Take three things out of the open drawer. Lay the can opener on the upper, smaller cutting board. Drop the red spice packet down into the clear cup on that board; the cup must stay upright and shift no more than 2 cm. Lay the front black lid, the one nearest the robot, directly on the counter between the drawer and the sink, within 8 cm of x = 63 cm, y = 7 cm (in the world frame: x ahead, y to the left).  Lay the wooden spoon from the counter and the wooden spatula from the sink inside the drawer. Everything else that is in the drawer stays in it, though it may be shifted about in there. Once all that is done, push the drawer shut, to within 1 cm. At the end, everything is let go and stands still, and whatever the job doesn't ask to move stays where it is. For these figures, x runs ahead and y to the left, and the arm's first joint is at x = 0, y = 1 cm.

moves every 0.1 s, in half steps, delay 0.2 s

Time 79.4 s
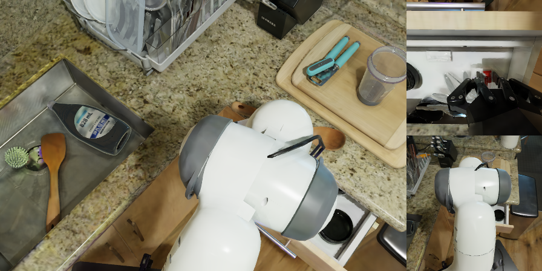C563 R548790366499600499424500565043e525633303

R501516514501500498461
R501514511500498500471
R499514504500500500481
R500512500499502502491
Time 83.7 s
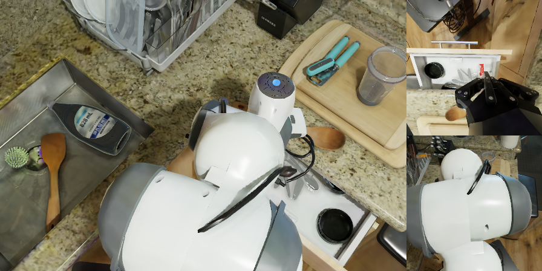C563 R541752359499600499423500564000e507611277

hold
hold
hold
hold
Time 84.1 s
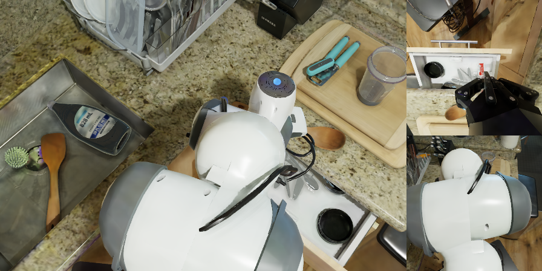C563 R541752360499600499423500564000e507611278

hold
R502510501501500498514
R503518503
R505540507501500498511
R506560508
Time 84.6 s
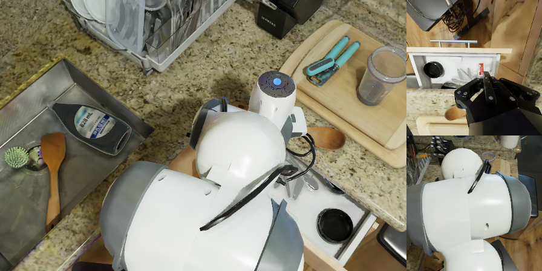C563 R541753360499600500423500564013e508612279

R508574509498500499511
R508580512498500499511
R507560514498500499507
R506552515500500497509
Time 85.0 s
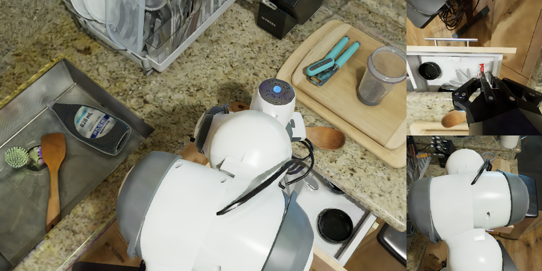C563 R542761361499600500423499564025e512614283

R504544517498500496510
R503540515498500496510
R501532514
R501528511500500497508
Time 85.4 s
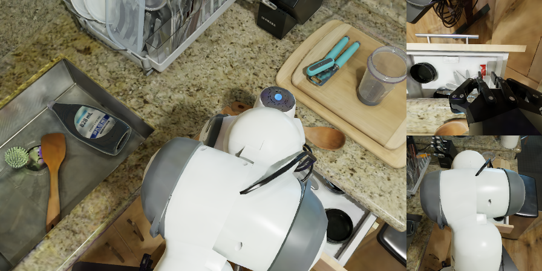C563 R543769362498600500423499564035e516618288

R502524510501500496508
R501522508500500494506
R501522508
R498522509
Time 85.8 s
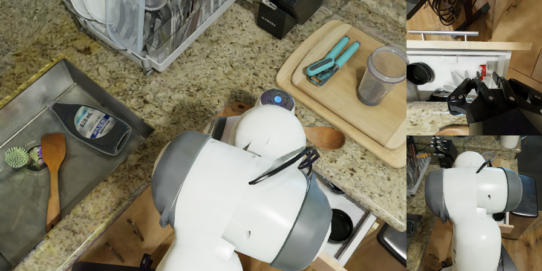C563 R543773363498600500423498564043e519621291

R499520510
R499516507
R500510506
R499504504
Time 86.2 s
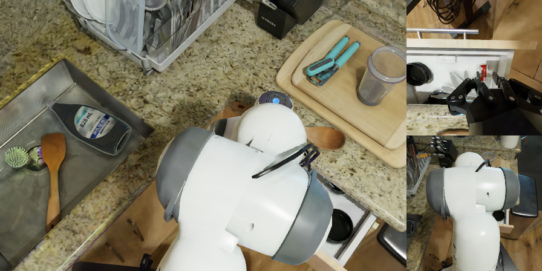C563 R543776364498600500423499564043e519622293

hold
hold
hold
hold
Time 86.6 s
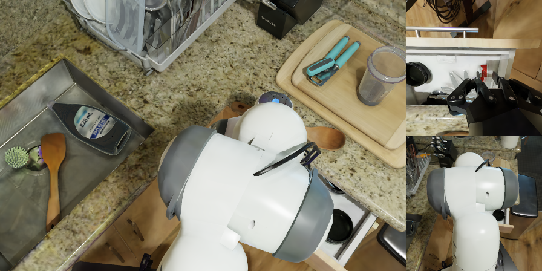C563 R544776364499600500423500564043e520623294

hold
hold
hold
hold
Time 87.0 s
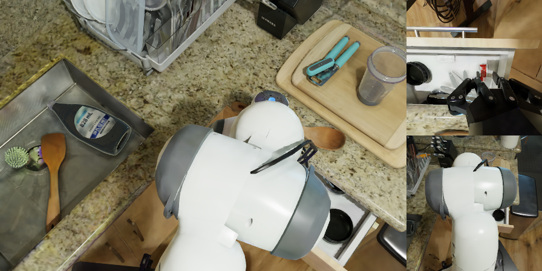C563 R543776365500600500423501564043e519623294

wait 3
R503520503
R505540507
R505562507
R502578507
R501576508
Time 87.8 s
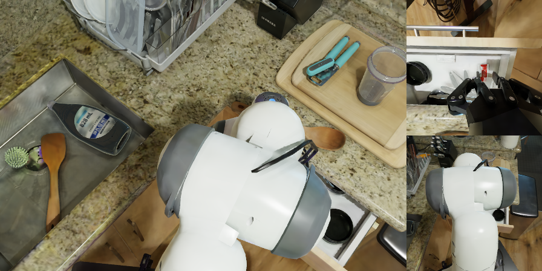C563 R544779364501600500423501564043e520625296

R501568508
R502550510
R504538508
R504524508
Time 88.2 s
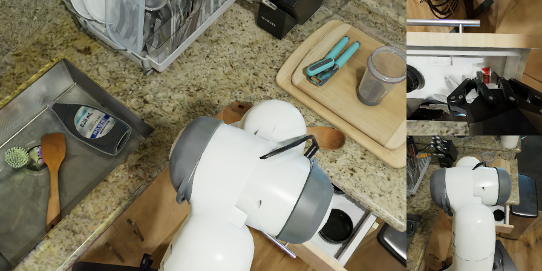C563 R544788364500600500423500564043e523630301

R502518507
R502512507
R500510506
R502508504
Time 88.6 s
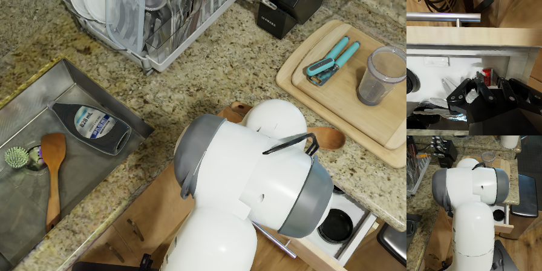C563 R544791365500600500423500564043e524633303

R502508504
R502508504
R500510503
R500508503500500500460
R499506502500502500460
R500506500499500502461
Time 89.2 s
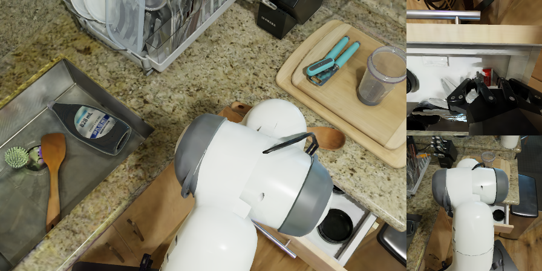C563 R544792365500600500423500564039e524633304

R502508494499500502469
R502508494499500502469
R502508494499502502469
R501504493
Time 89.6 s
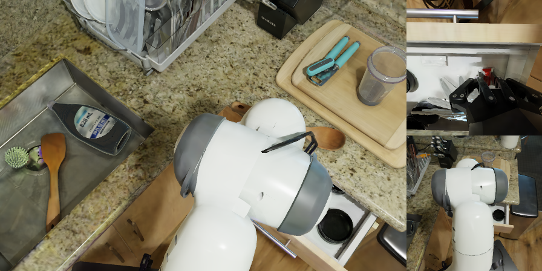C563 R544791366501600500423500564031e523633303

R499500492499500502490
R487490476
R473480461
R471436460
R473394461
R479346472
R484360479
R486344480
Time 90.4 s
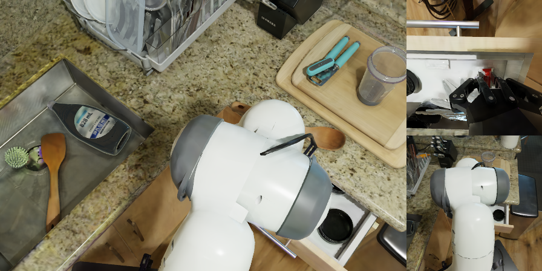C563 R542786363500600500424500565031e521628299

R484346476
R481342476
R482364475
R482390475
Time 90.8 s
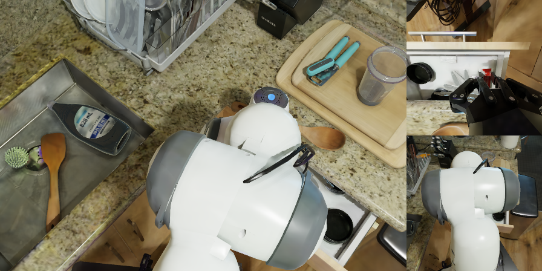C563 R542766364500600500424500565031e515618288

R481428473
R481458476
R482476477
R483482480
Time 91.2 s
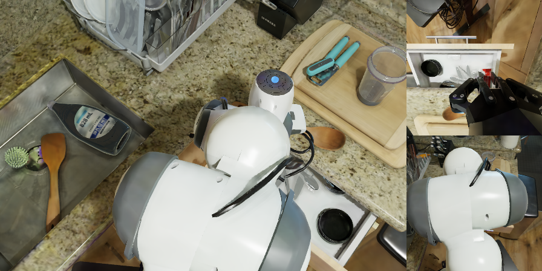C563 R542755363501600500424501565031e509613281

R483482483
R483482486
R488480487
R491484489
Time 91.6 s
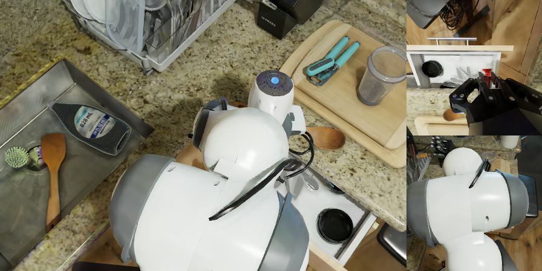C563 R541755362500600500424500565031e508612280

R496488492
R498496496
hold
R502504501
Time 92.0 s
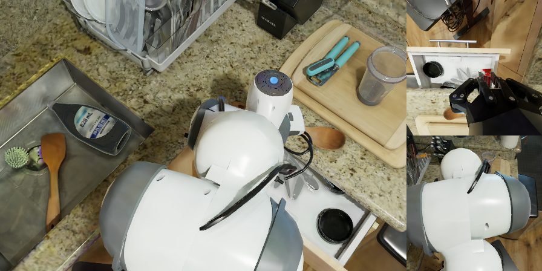C563 R540752361500600500423500564031e507611278

R502504504
R502504504
R500504506
R500504506
R500504506
R500504506
R500504506
R509494511503500500490
R517484514504500498490
R539456525508500494490
R557432535513500490490
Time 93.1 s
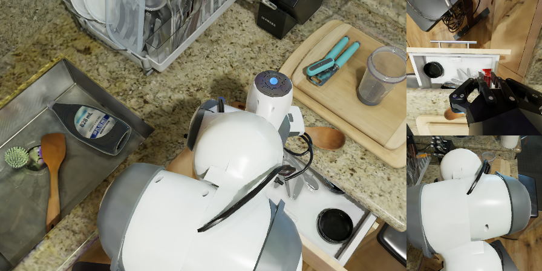C563 R540752361500600500423500564031e506611277

R577404542517500486490
R589384544520500483490
R593376542520500480490
R591374541520498480490
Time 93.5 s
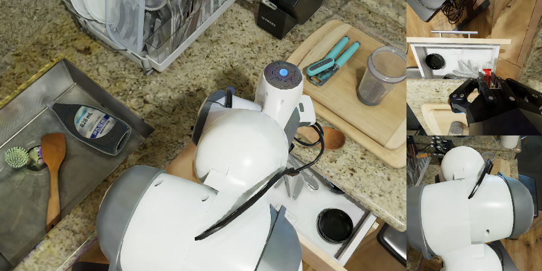C563 R550742368505600508423499564031e506610275

R579390533517498483490
R572406527513498485490
R564422523512500486490
R562432523510500488490
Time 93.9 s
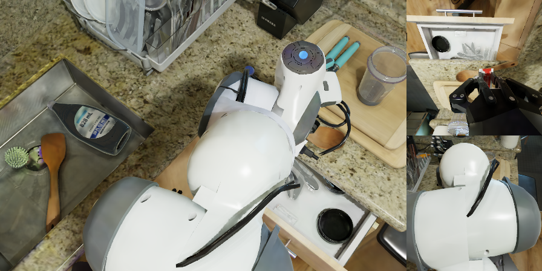C563 R562725375514597518423499564031e503609271

R565440526510500488490
R569442527510498488490
R574448531512498486490
R578452535512498486490
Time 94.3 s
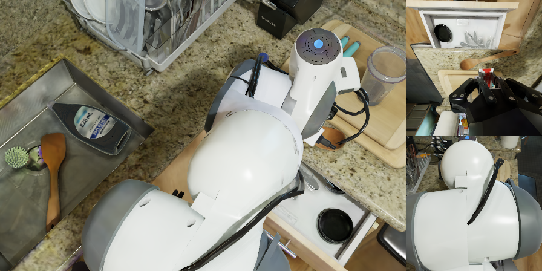C563 R570716379518595524423499564031e503608270

R581462537512498486490
R584468543512498486490
R588476545512498486490
R590480545512498486490
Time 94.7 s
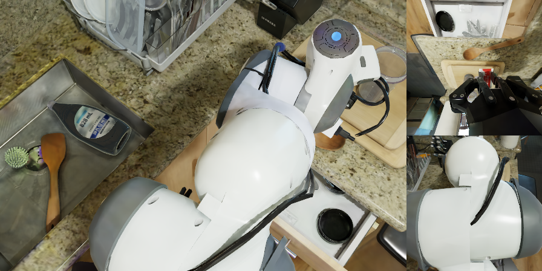C563 R580709383522593529423498564031e506609271

R592484546513498485490
R593488547511498483490
R593492547511498483490
R592494549510498485490
